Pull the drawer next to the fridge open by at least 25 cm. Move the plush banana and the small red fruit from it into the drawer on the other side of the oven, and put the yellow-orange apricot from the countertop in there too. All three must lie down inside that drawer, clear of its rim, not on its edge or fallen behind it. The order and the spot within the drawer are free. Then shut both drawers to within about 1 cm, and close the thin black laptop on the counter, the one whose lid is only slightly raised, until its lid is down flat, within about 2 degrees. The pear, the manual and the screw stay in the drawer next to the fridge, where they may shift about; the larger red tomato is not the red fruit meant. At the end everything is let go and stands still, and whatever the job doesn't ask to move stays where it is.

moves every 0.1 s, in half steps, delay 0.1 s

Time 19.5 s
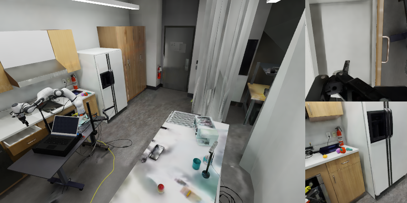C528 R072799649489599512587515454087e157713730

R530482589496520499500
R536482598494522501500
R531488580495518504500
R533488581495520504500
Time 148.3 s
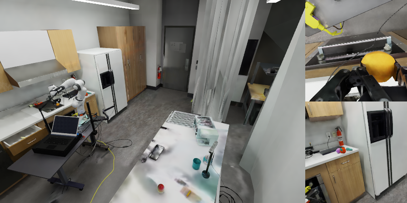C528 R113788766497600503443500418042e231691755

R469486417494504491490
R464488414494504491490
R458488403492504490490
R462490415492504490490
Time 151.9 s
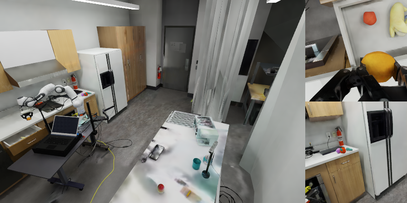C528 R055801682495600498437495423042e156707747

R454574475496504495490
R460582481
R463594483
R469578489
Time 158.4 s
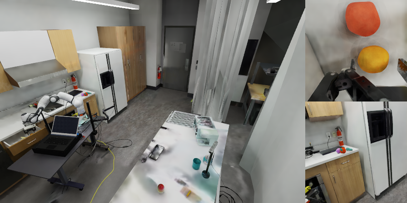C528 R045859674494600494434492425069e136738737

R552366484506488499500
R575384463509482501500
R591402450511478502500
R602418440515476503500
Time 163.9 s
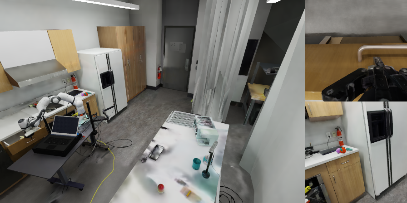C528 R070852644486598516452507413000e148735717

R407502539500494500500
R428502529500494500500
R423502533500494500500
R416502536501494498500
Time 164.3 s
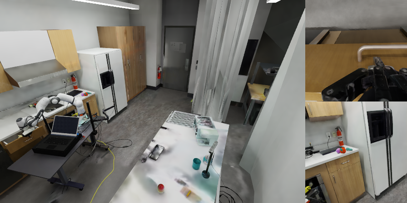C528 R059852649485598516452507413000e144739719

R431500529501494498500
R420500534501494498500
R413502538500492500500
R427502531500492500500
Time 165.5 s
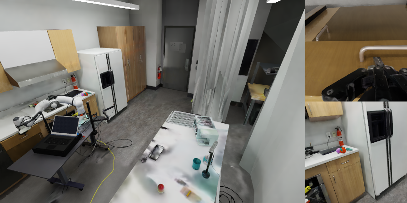C528 R033853663476595521452508413000e139754720

R453498510511496527500
R461498505509496523500
R461498505507496522500
R463496505507494522500
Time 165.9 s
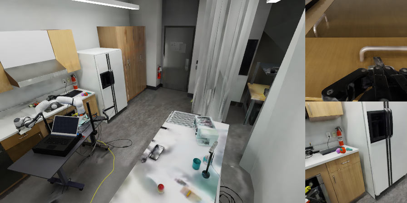C528 R029854665469591526451508413000e139755718

R462494506507494522500
R460494507508494524500
R461494508506496523500
R462494506506496523500
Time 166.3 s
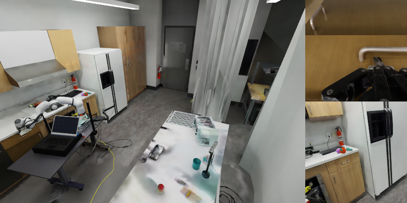C528 R026854666462588530451508413000e140757717

R470492506505494518500
R476492503503494514500
R481492500502494508500
R484492499502494508500
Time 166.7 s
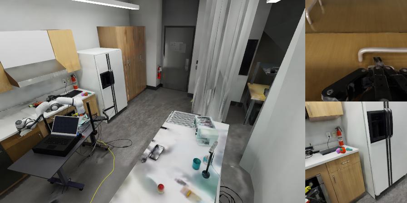C528 R024855667457584532450507414000e140758716

R484492499500494507500
R484492499500494507500
R487492501501496506500
R488492504501496506500
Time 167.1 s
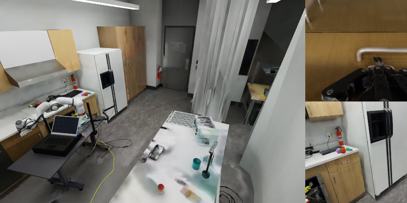C528 R023855667456584532451507413000e141758715

R488492504
R488492504
R489492505
R491492506
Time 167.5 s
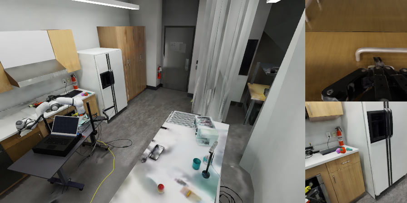C528 R023855666454583531452507413000e141758715

R490492508
R490492508
R490492508
R490492508
R512472496499500502540
R533454483499500502540
R554420476493500493540
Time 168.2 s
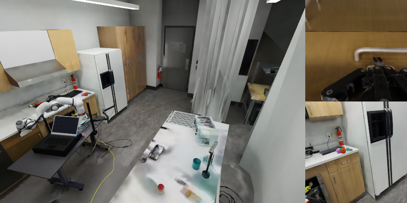C528 R023854666453583531452506412006e141756715

R576394471488498482540
R591378471482498473540
R604374473478496464540
R606386481480492461540
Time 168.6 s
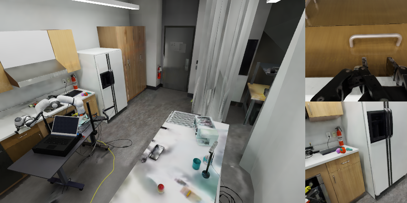C528 R026840661454585525452500412041e143746716

R603400486484492463540
R586438492491492470533
R573472495497492476524
R563498496499492480516
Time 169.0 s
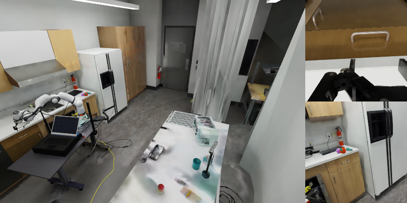C528 R032824659463591517453497412076e146733721

R554508495499494483507
R548508493500494486500
R543502493500494486500
R537496495500496488500
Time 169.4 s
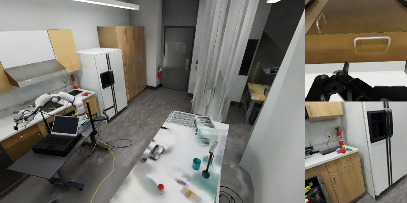C528 R036826659466593516454498411088e146731722

R524492499500498493500
R513494502
R505498503
hold
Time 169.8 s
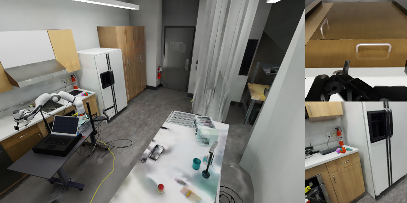C528 R040824658470594515455500411088e147729723

R497504501
R497504498
R495502497
R495500497
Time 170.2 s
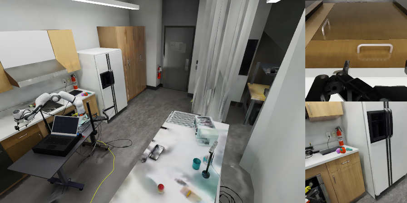C528 R040824659470594515455500411088e147728723

R495500497
R495500497
R495500497
R495500497
R495500497
R495500497
R495500497
R495502497
R495502497
R497502498
R497504498
R497504498
R497504498
hold
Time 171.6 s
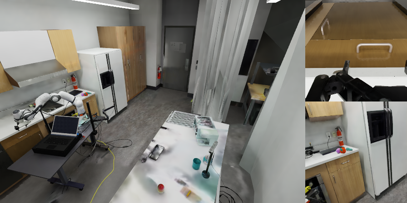C528 R040825659470594515455500411088e147729723

done
